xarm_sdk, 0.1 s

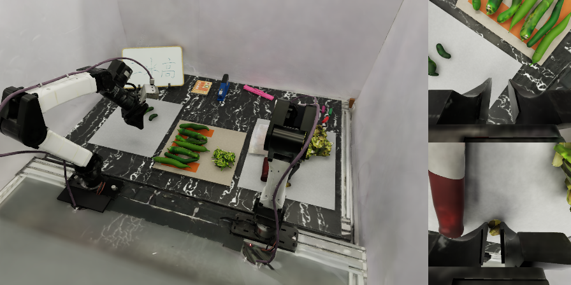R 229 -334 16, 5 1 -100, 42 -91 1, 22. L 227 210 130, 32 -47 -82, -82 -57 0, 28. Camera -427 -285 829, 66 21 -72, 30 -95 -1
right.set_servo_cartesian([228.9, -334.1, 16.2, 179.6, -2.6, 25.2])
right.set_gripper_position(211)
left.set_servo_cartesian([227.4, 210.0, 129.8, 179.8, -34.9, -55.3])
left.set_gripper_position(267)

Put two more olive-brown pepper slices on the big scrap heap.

right.set_servo_cartesian([222.8, -333.6, 26.2, 180.4, -1.4, 25.5])
right.set_gripper_position(176)
left.set_servo_cartesian([227.4, 209.8, 130.1, 179.8, -34.9, -55.3])
left.set_gripper_position(268)
